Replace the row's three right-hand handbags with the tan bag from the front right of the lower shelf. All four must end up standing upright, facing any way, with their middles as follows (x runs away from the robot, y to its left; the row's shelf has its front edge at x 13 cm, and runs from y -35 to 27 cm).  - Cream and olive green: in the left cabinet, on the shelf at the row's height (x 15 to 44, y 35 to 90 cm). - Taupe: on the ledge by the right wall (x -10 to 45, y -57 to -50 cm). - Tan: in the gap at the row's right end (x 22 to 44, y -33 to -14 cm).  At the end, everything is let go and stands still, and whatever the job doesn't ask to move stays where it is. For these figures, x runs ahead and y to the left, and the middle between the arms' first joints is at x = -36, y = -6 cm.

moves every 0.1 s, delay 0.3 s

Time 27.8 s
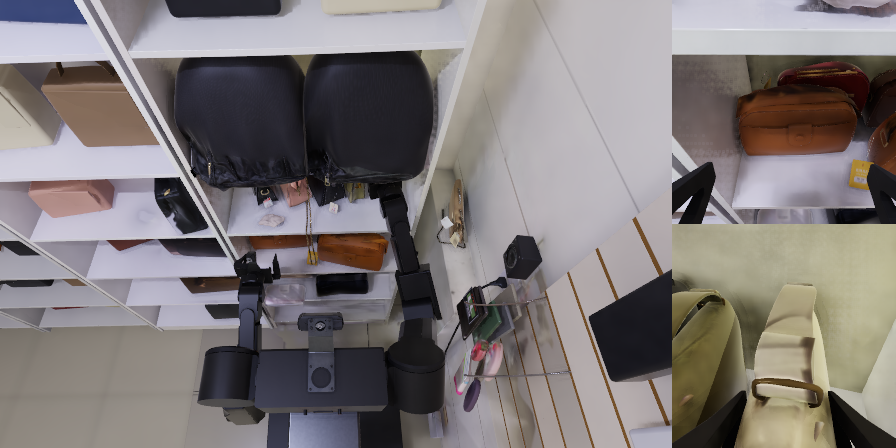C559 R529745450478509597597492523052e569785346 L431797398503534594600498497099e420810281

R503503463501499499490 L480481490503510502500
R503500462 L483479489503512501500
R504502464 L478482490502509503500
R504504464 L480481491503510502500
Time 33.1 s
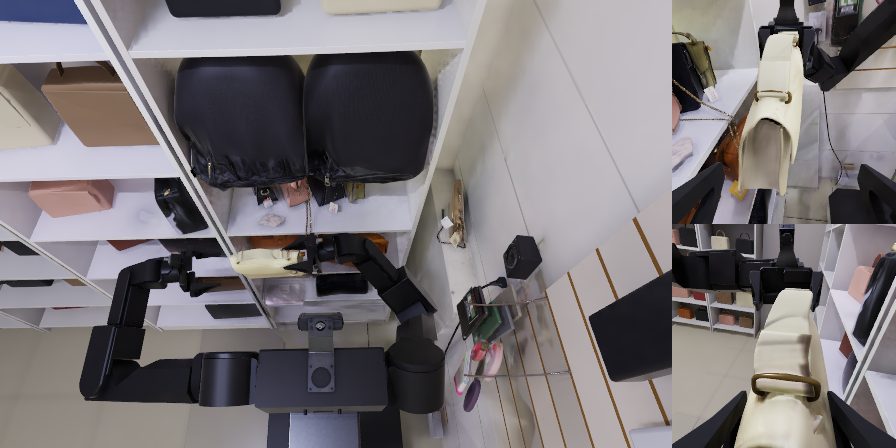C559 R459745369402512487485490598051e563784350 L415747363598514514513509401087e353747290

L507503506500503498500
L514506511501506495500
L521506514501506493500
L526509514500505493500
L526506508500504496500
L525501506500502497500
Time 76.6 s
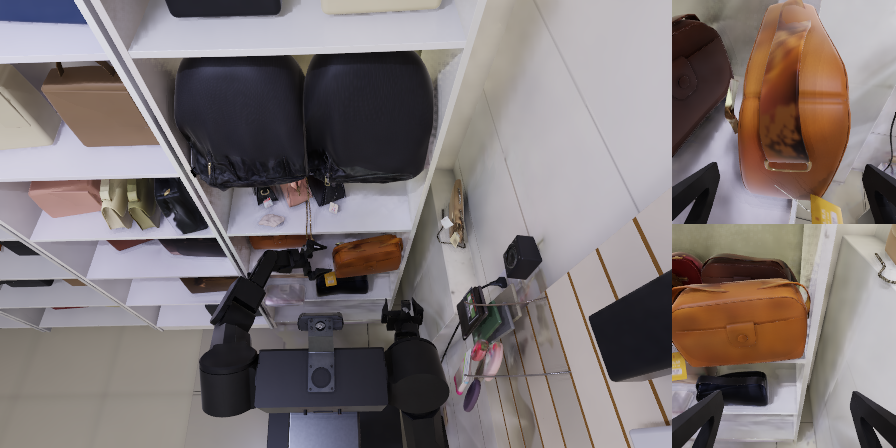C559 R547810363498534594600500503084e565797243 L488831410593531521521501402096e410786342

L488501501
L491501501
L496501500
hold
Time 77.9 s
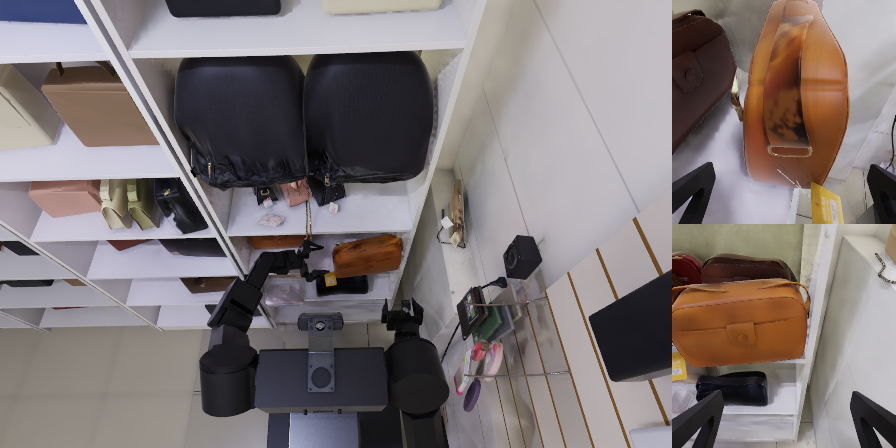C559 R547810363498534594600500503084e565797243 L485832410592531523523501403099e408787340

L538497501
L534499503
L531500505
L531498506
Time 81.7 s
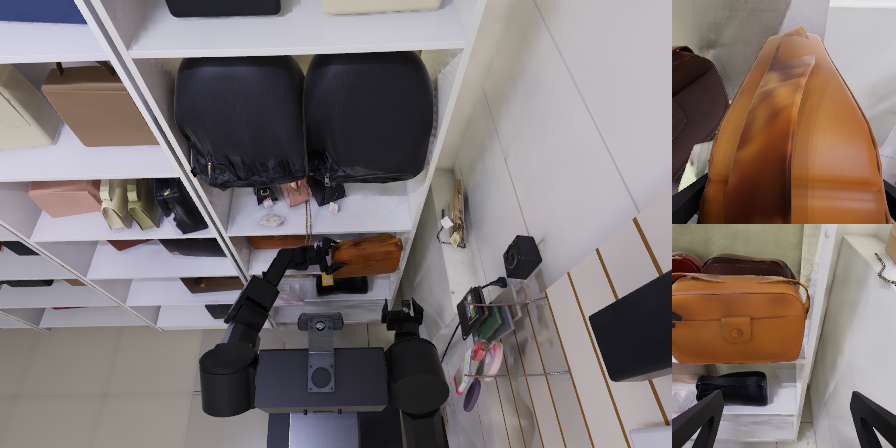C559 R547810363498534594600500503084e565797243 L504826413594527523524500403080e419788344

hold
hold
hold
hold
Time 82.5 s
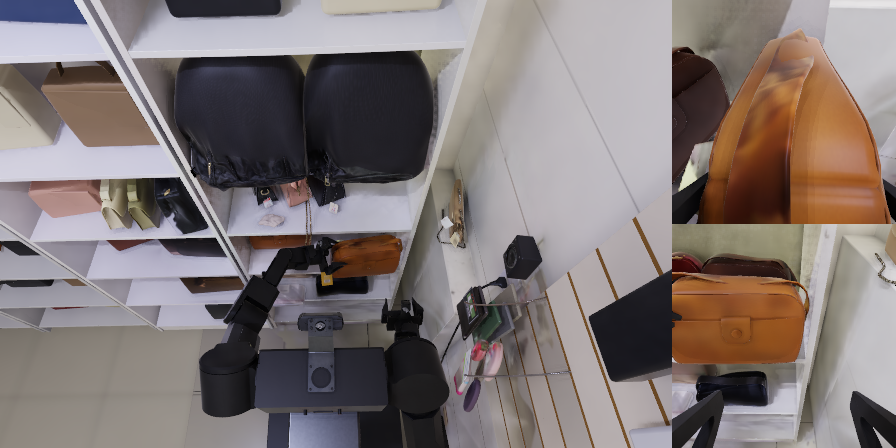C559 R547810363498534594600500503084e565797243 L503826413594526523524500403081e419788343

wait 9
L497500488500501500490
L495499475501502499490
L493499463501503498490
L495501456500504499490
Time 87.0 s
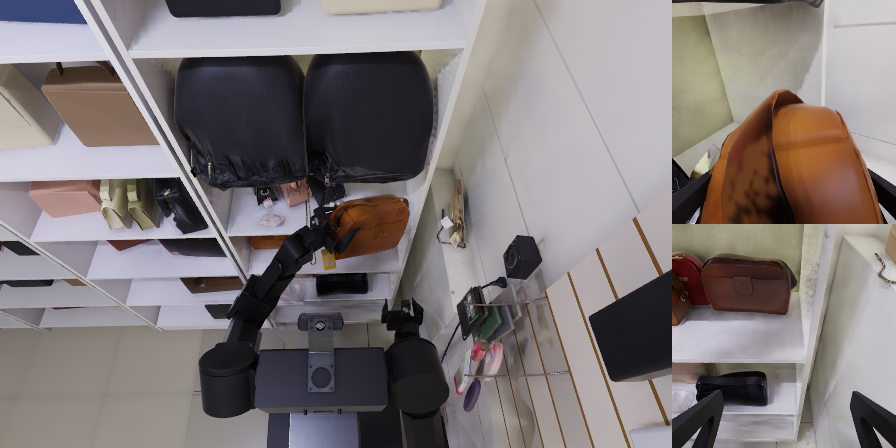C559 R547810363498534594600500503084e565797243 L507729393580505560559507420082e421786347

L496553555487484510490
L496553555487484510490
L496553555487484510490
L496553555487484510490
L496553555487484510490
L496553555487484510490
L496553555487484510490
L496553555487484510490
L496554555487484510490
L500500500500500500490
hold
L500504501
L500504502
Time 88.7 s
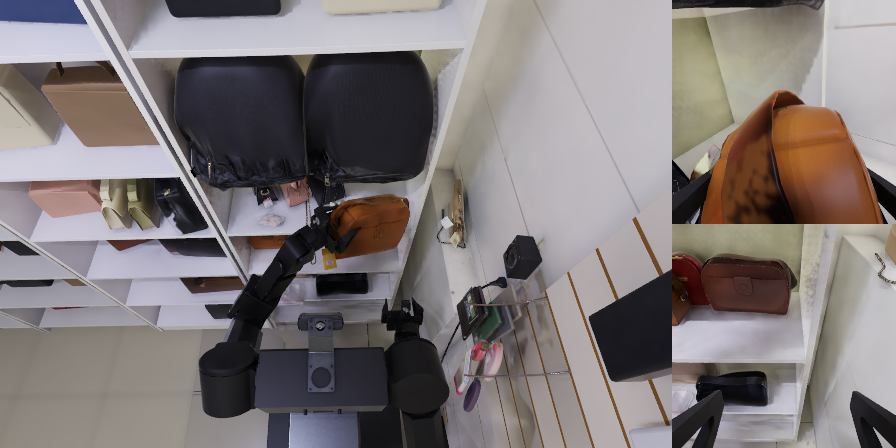C559 R547810363498534594600500503084e565797243 L507728393580505560560508420082e421786347

L498490497505495488490
L499497499504495488490
L501500499505495489490
L501502499503496491490
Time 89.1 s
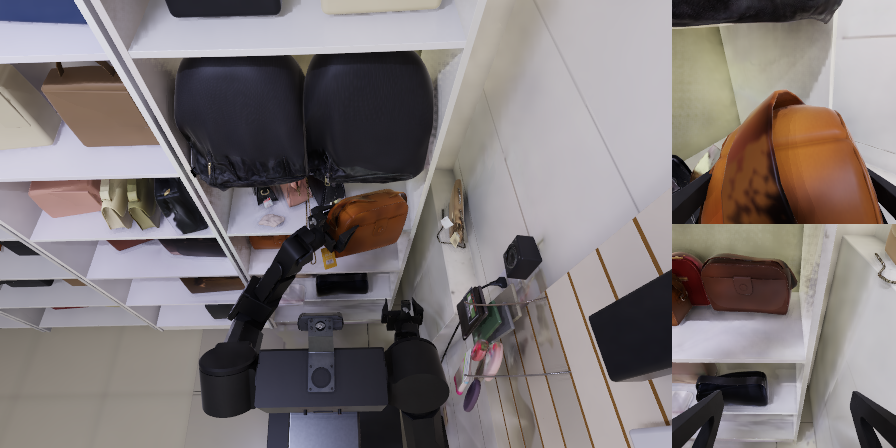C559 R547810363498534594600500503084e565797243 L505726394577499564564506423082e422788345

L502502500502497492490
L502501502503496492490
L502502503502496492490
L504503501501498495490
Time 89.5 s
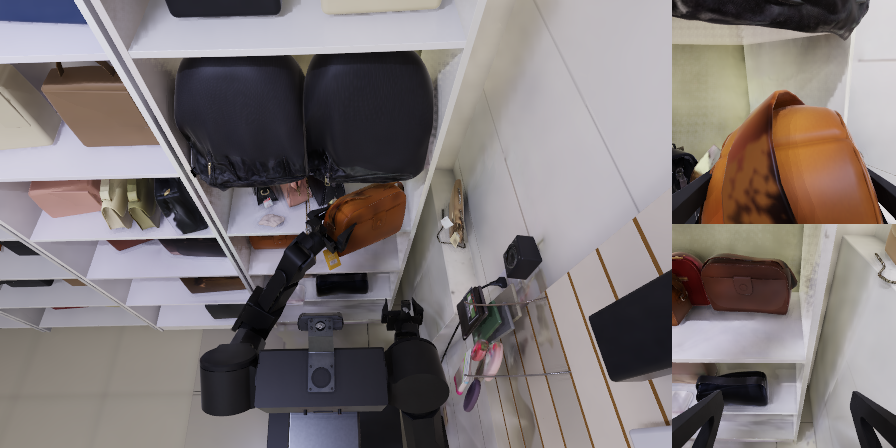C559 R547810363498534594600500503084e565797243 L503727395570485570571503429082e424794339

L504502501501498495490
L503500501502498494490
L505501499500500496490e506503496
L505500499e504501500
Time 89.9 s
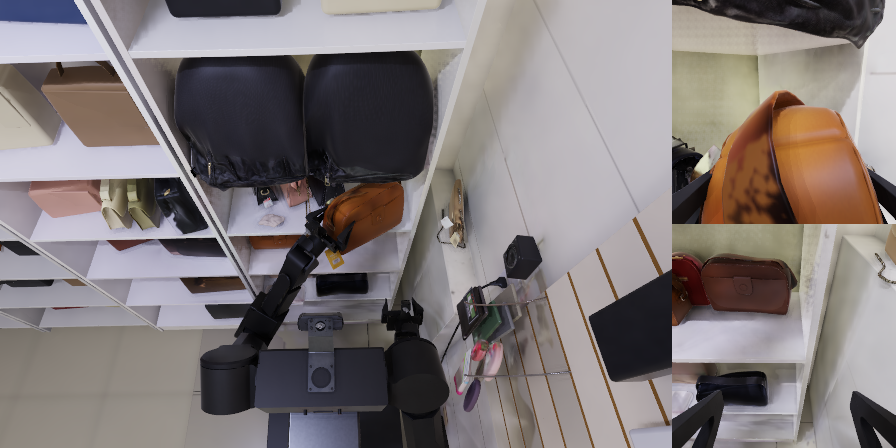C559 R547810363498534594600500503084e565797243 L502728397565477573575500434082e426797335

L506498497
L506498497
L506497497
L505497497
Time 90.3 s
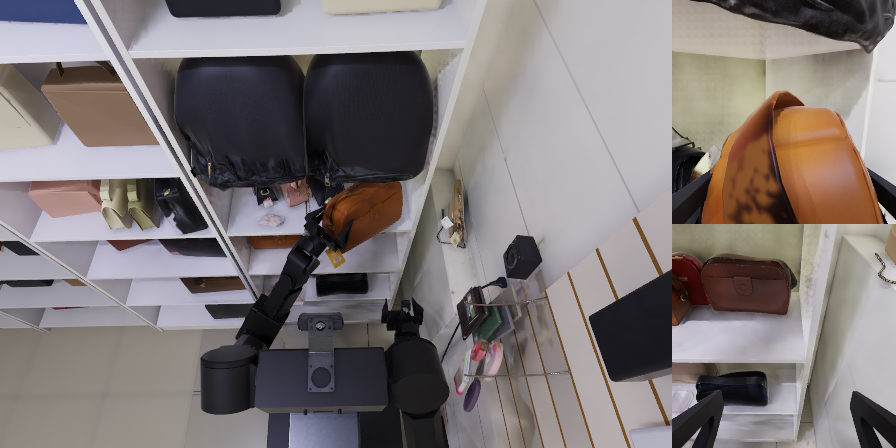C559 R547810363498534594600500503084e565797243 L501729398562475574576498435082e427798333

L505497497
L504497498
L503497498
L502498499
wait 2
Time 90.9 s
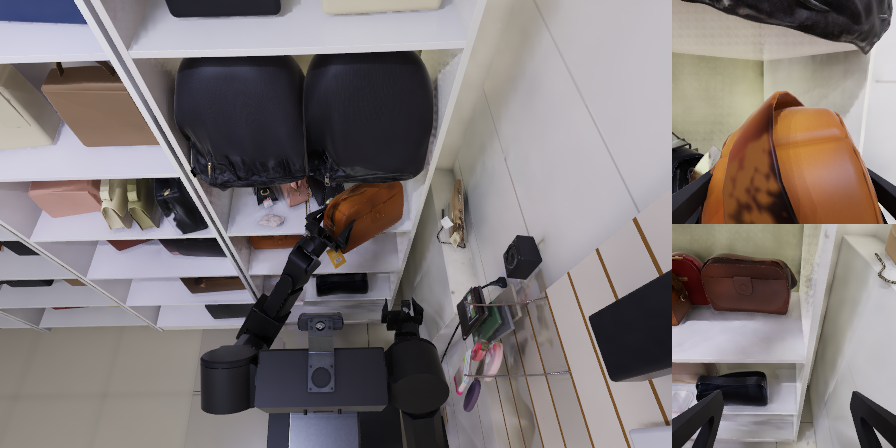C559 R547810363498534594600500503084e565797243 L502728397562474574576497435082e427798333

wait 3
L499504511502497501490
L499508521504494503490
L499514531503493505490
L500517535503492505490
L502517536503492505490
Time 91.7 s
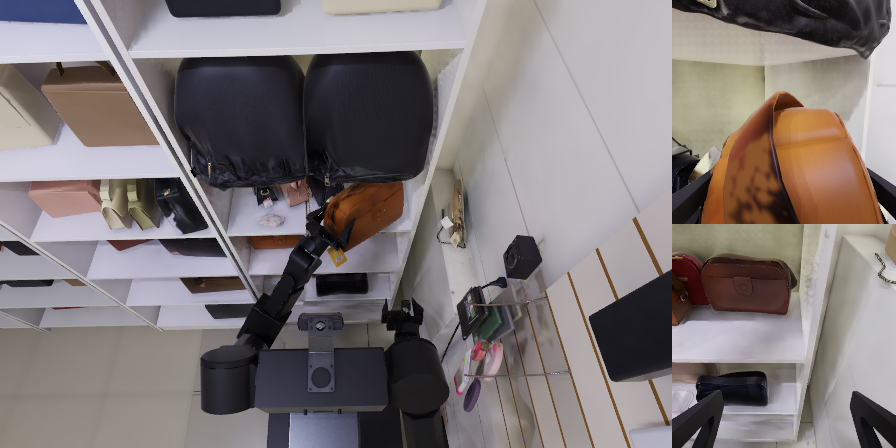C559 R547810363498534594600500503084e565797243 L502728399561471574577500437082e428798334

L505516535501492504490
L512513533501493504490
L518509531501494503490
L521507529500494502490
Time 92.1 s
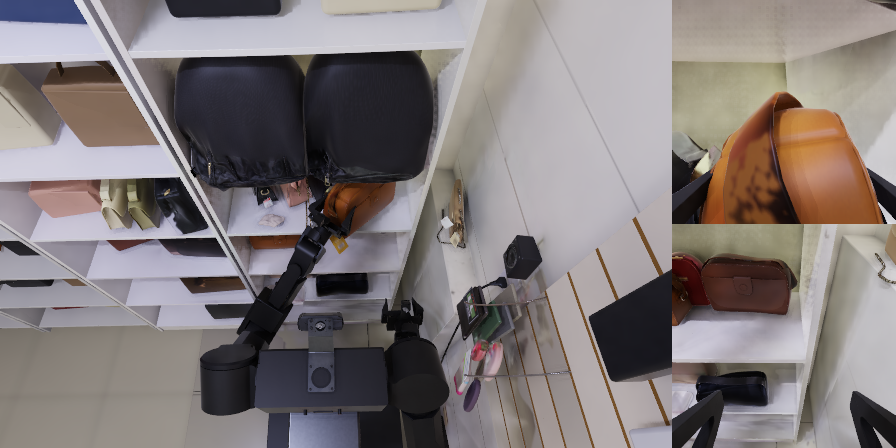C559 R547810363498534594600500503084e565797243 L502732412554470579584508446082e429795337

L522507528499495501490e517485520
L523507527500496502490e515483521
L524507527501496504490
L517512523499495502490
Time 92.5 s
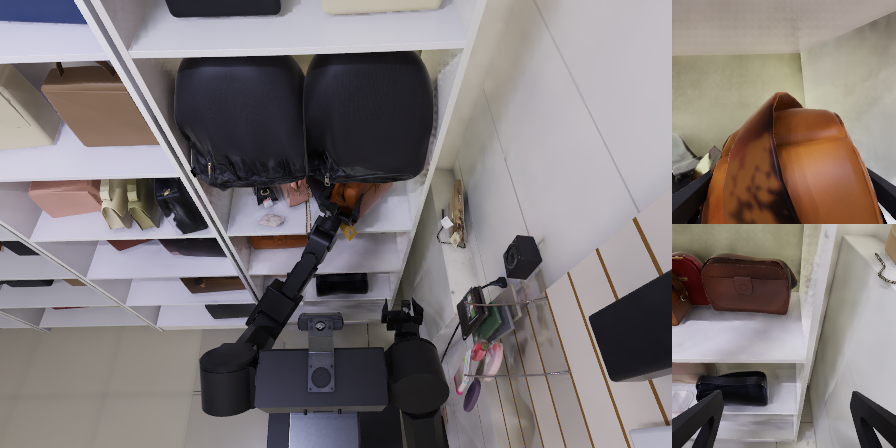C559 R547810363498534594600500503084e565797243 L508735424547470583588511455082e436792343

L512517518498497501490
L502520510e495495505
L497521505e488497504
L495524500499500504490
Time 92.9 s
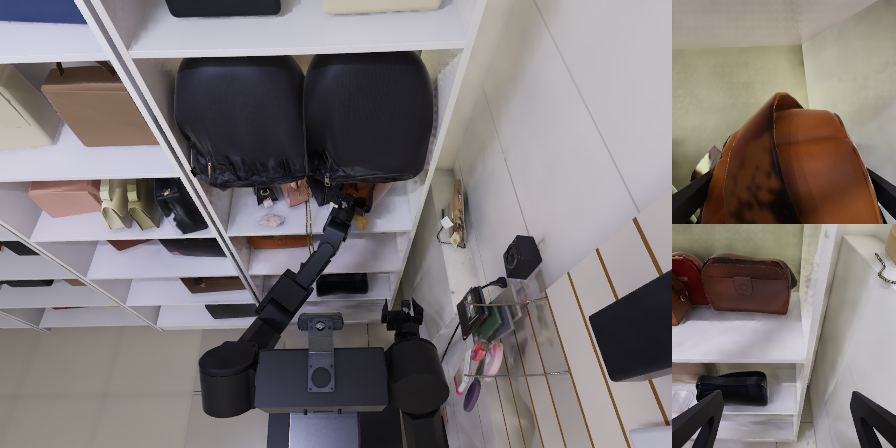C559 R547810363498534594600500503084e565797243 L516737433543469585590513459082e442787349

L488527500497498504490
L486528500496498503490
L487529499495498503490
L487528500495498504490e481503497
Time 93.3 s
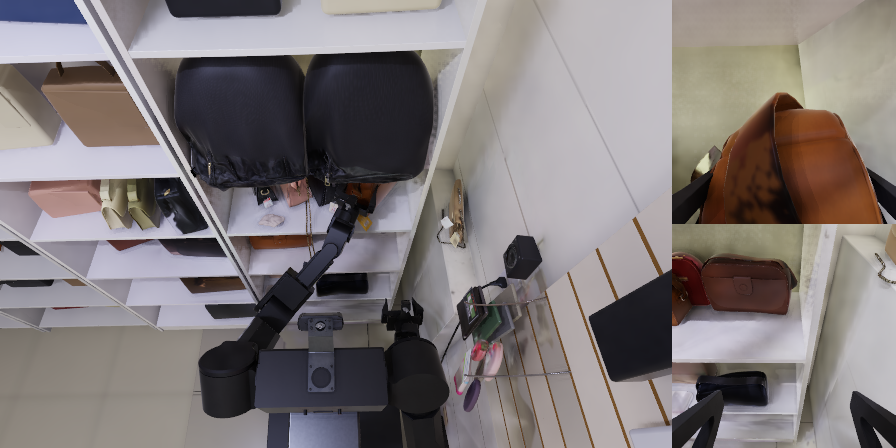C559 R547810363498534594600500503084e565797243 L519739433543467584590513459082e442785350

L489525501496499504490e481500500
L489524502497499505490
L489523503496498503490
L489524502496498503490
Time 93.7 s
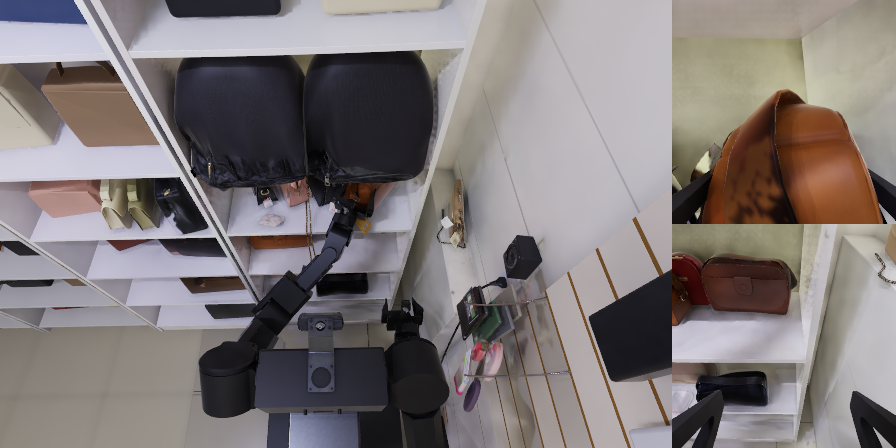C559 R547810363498534594600500503084e565797243 L517742431542468585591512460081e440787349

L488525501496498503490
L488525502496498503490e484502497
L488523503496498503490e485501498
L490520504497499505490
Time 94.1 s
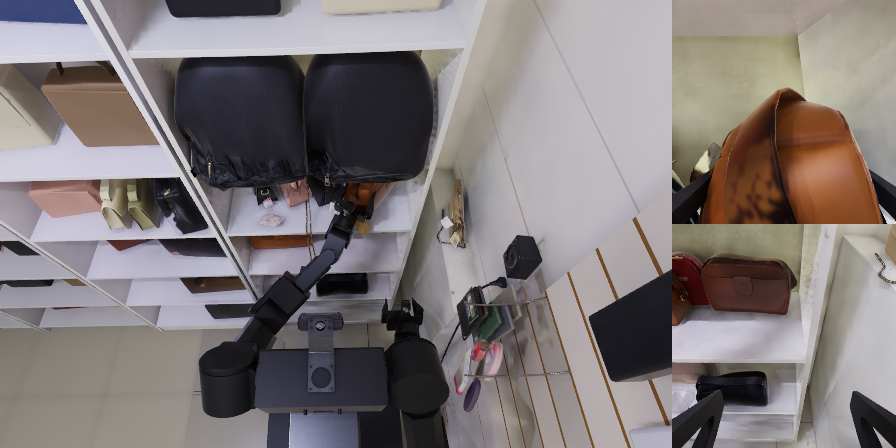C559 R547810363498534594600500503084e565797243 L517743430543468585590513459081e438787349

L490517506497498504490
L490516506497498503490
L490516506497498503490
L490515506497498503490
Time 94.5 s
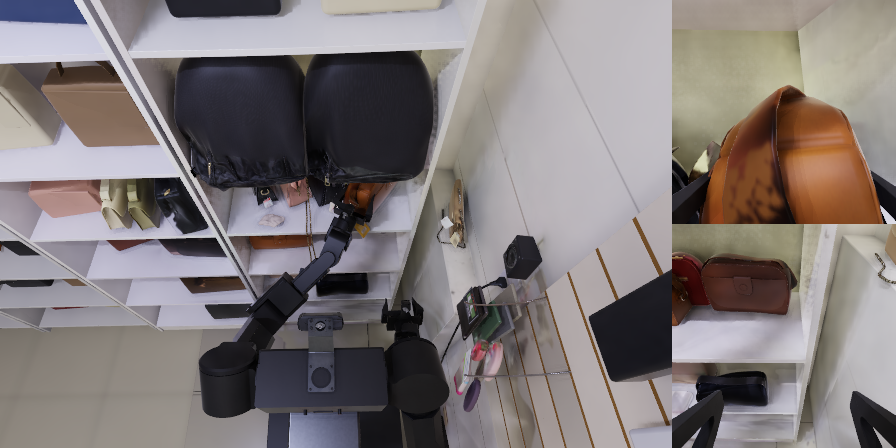C559 R547810363498534594600500503084e565797243 L517745429543469585590512459081e437787349

L491511506498498502490
L494508504
L496507503
L497507503
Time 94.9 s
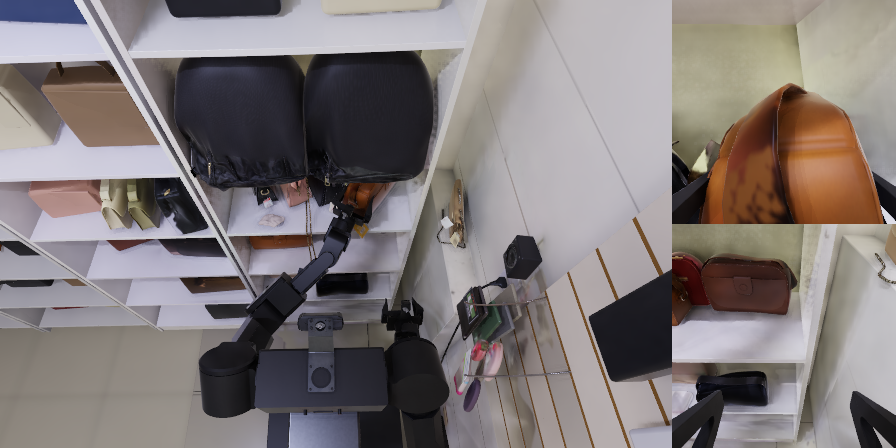C559 R547810363498534594600500503084e565797243 L516747430544471585590514459081e435787349

L497506503
L497506502499499501521
L497506502499499501521
L497506502499499500518
L502499499
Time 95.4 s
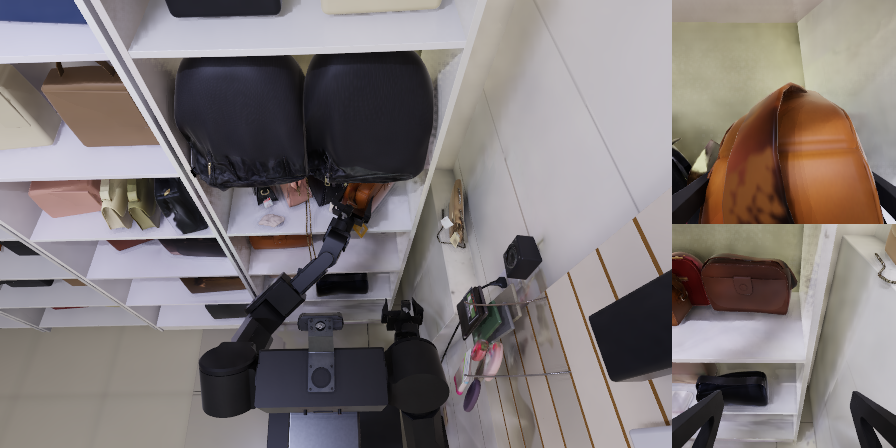C559 R547810363498534594600500503084e565797243 L516747430543471585590514459082e435787349

L504494497
L504493497
L504493497
L504493497
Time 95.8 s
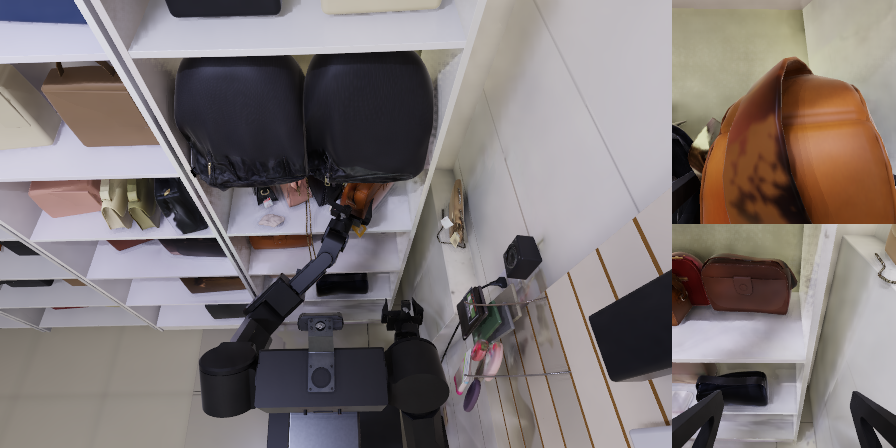C559 R547810363498534594600500503084e565797243 L514751431542474587591515460100e434787348

L503494498
L498493489
L492493480
L487494471
L482497470501501501500
L481497470498502502500
L483492468496503501500
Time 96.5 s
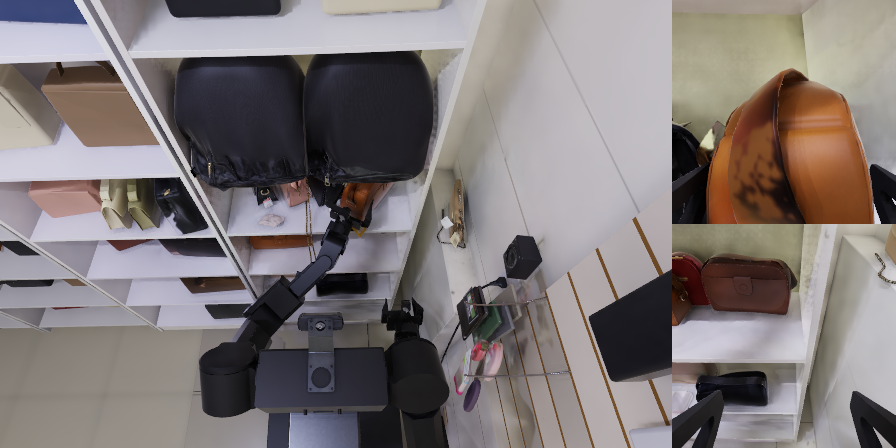C559 R547810363498534594600500503084e565797243 L513749427542474587591513460100e433789346

L485488468493504501500
L487488470491505502500
L490488478494504501500
L491489482496503501500
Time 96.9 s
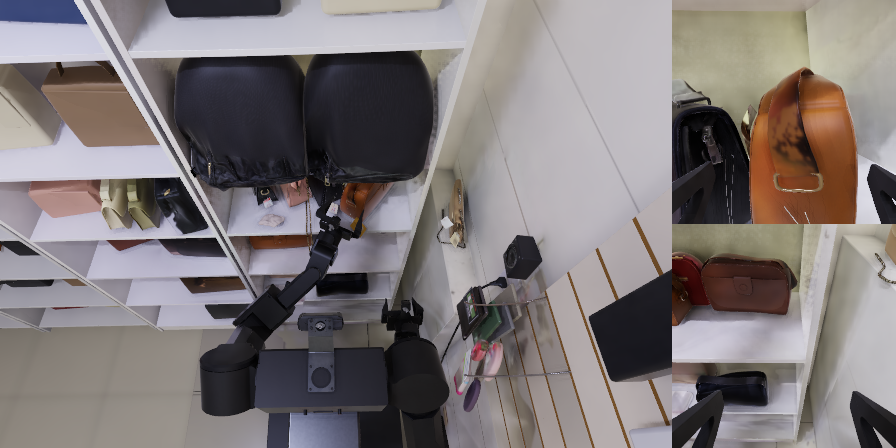C559 R547810363498534594600500503084e565797243 L505749417543482588590512459100e425792341

L491492486495503501500
L490491487496502501500
L491492489497502501500
L494492490498502501500
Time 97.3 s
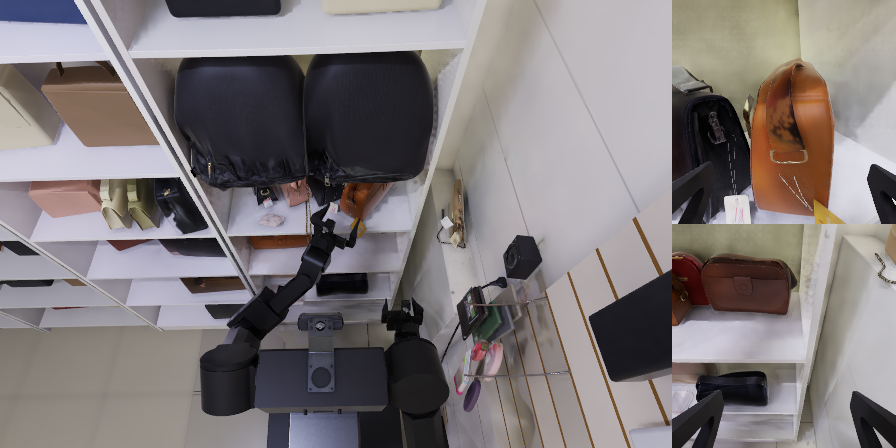C559 R547810363498534594600500503084e565797243 L502747409547494588588508453100e421792340

L494493495
L495492495500501500500
L494494494499501501500
L493493493499501501500
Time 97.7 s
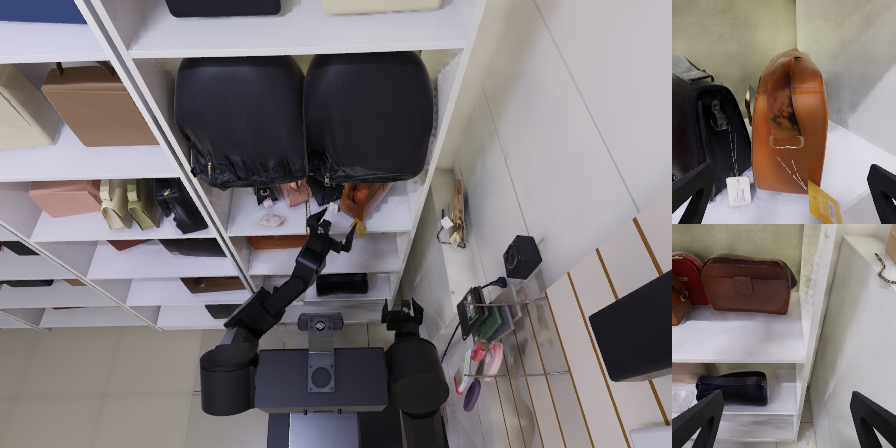C559 R547810363498534594600500503084e565797243 L500747406549501587587506451100e419791340

L494493493499501501500
L496493495
L497494497
L497496499
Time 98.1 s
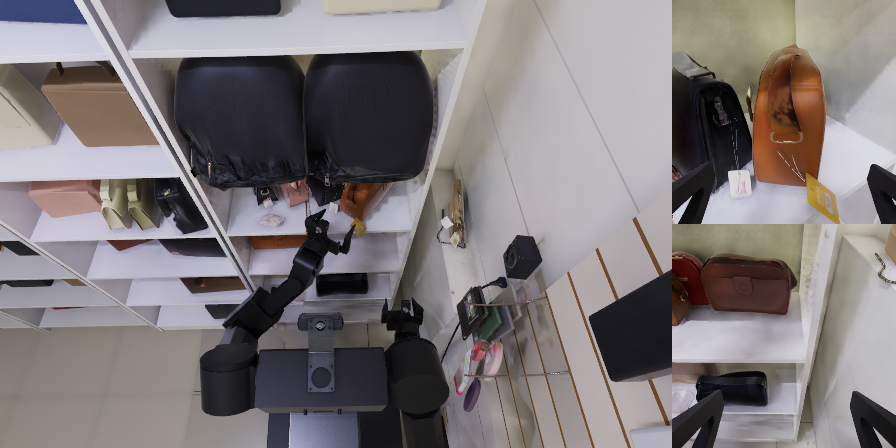C559 R547810363498534594600500503084e565797243 L499746404550504586586504450100e418791340

L497497499
L497497499
L498497499
L499497499
hold
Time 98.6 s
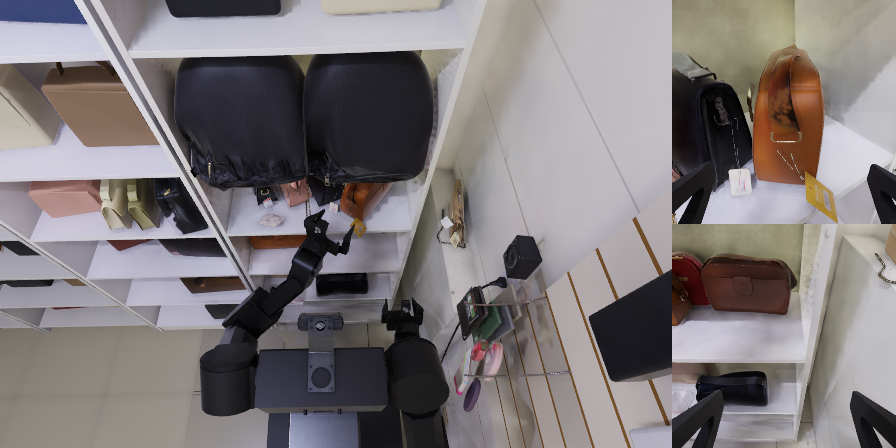C559 R547810363498534594600500503084e565797243 L499745403550504586586504449100e418791340

hold
hold
hold
hold
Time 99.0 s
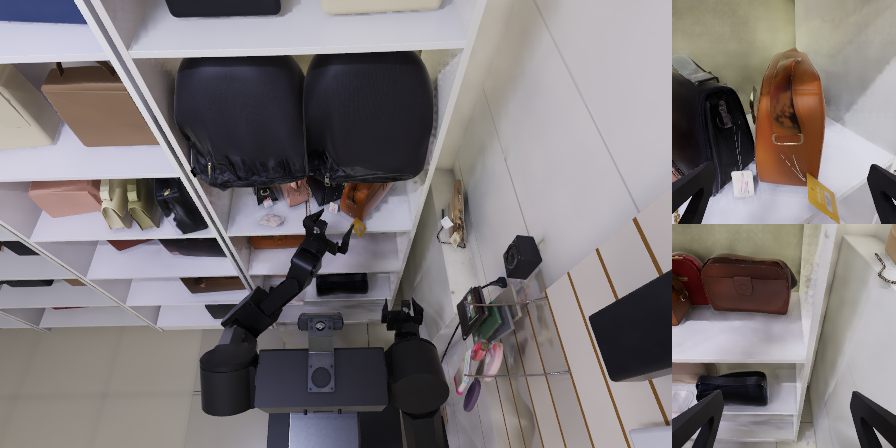C559 R547810363498534594600500503084e565797243 L498744403550504586586505449100e417790341

hold
hold
hold
hold
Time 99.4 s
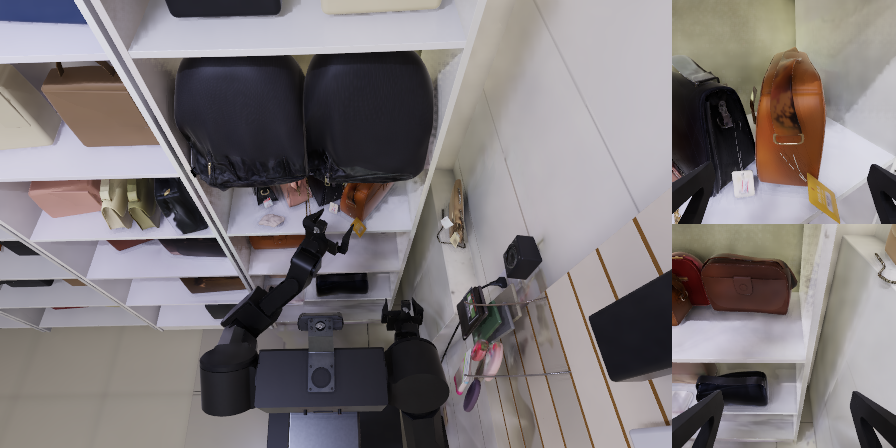C559 R547810363498534594600500503084e565797243 L498744403550504586586505449100e417790341

hold
hold
hold
hold
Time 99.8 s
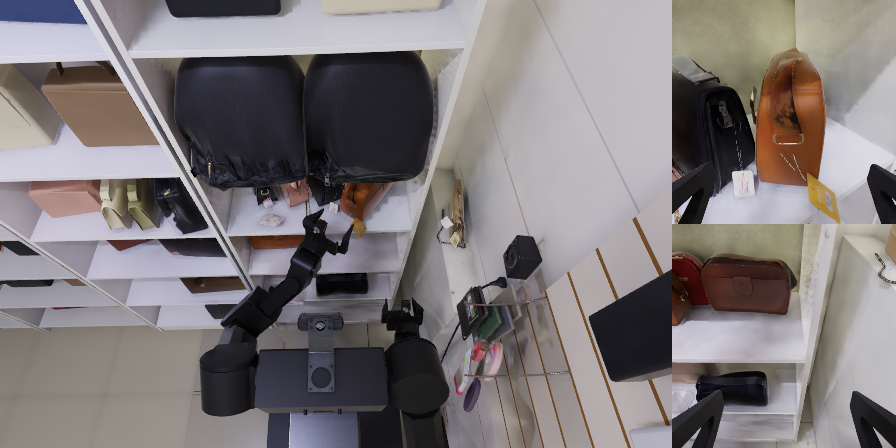C559 R547810363498534594600500503084e565797243 L498744403550504586586505449100e417790341

hold
hold
